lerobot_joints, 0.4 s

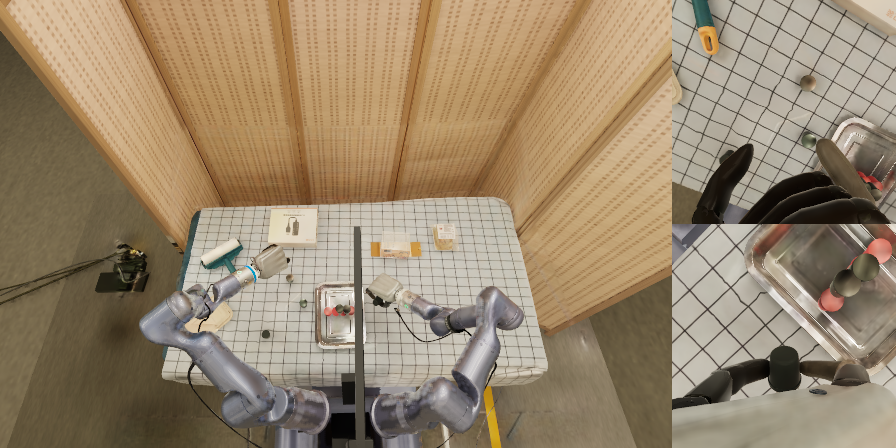R joints 58 -69 1 -101 -66 36 -22, 368 -98 106, -22 20 -95, 67 74 0, 23, tips -1 97 113, -16 119 140, -25 79 102, -36 78 79, -53 79 71. L joints -71 -39 22 -100 95 56 28, 441 263 260, 8 4 -100, 47 -88 0, 45, tips 36 89 119, 61 125 135, 54 76 86, 61 79 67, 72 81 52. Camera -83 13 1416, 50 3 -86, 3 -100 -2
{"right_j1.pos": 58.1, "right_j2.pos": -68.5, "right_j3.pos": 1.0, "right_j4.pos": -100.6, "right_j5.pos": -65.6, "right_j6.pos": 36.5, "right_j7.pos": -21.7, "right_grip.pos": 22, "right_thumb_x.pos": -1.1, "right_thumb_y.pos": 97.1, "right_thumb_z.pos": 113.1, "right_index_x.pos": -15.6, "right_index_y.pos": 118.9, "right_index_z.pos": 139.6, "right_middle_x.pos": -25.5, "right_middle_y.pos": 78.7, "right_middle_z.pos": 102.4, "right_ring_x.pos": -36.2, "right_ring_y.pos": 78.3, "right_ring_z.pos": 78.6, "right_little_x.pos": -52.7, "right_little_y.pos": 78.6, "right_little_z.pos": 71.1, "left_j1.pos": -71.2, "left_j2.pos": -38.6, "left_j3.pos": 22.1, "left_j4.pos": -100.4, "left_j5.pos": 95.4, "left_j6.pos": 55.6, "left_j7.pos": 27.7, "left_grip.pos": 44, "left_thumb_x.pos": 36.1, "left_thumb_y.pos": 89.0, "left_thumb_z.pos": 119.4, "left_index_x.pos": 60.7, "left_index_y.pos": 125.3, "left_index_z.pos": 135.0, "left_middle_x.pos": 53.6, "left_middle_y.pos": 76.4, "left_middle_z.pos": 85.7, "left_ring_x.pos": 60.8, "left_ring_y.pos": 79.2, "left_ring_z.pos": 67.3, "left_little_x.pos": 71.5, "left_little_y.pos": 81.3, "left_little_z.pos": 51.8}

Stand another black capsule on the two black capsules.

{"right_j1.pos": 56.1, "right_j2.pos": -70.7, "right_j3.pos": 6.4, "right_j4.pos": -95.1, "right_j5.pos": -74.3, "right_j6.pos": 30.6, "right_j7.pos": 1.6, "right_grip.pos": 6, "right_thumb_x.pos": -1.1, "right_thumb_y.pos": 97.0, "right_thumb_z.pos": 113.2, "right_index_x.pos": -15.6, "right_index_y.pos": 118.9, "right_index_z.pos": 139.6, "right_middle_x.pos": -25.4, "right_middle_y.pos": 78.7, "right_middle_z.pos": 102.3, "right_ring_x.pos": -36.2, "right_ring_y.pos": 78.3, "right_ring_z.pos": 78.6, "right_little_x.pos": -52.7, "right_little_y.pos": 78.6, "right_little_z.pos": 71.1, "left_j1.pos": -71.2, "left_j2.pos": -38.6, "left_j3.pos": 22.1, "left_j4.pos": -100.4, "left_j5.pos": 95.4, "left_j6.pos": 55.6, "left_j7.pos": 27.7, "left_grip.pos": 48, "left_thumb_x.pos": 35.7, "left_thumb_y.pos": 89.5, "left_thumb_z.pos": 118.8, "left_index_x.pos": 60.7, "left_index_y.pos": 125.2, "left_index_z.pos": 135.0, "left_middle_x.pos": 53.6, "left_middle_y.pos": 76.4, "left_middle_z.pos": 85.7, "left_ring_x.pos": 60.8, "left_ring_y.pos": 79.2, "left_ring_z.pos": 67.3, "left_little_x.pos": 71.5, "left_little_y.pos": 81.3, "left_little_z.pos": 51.8}
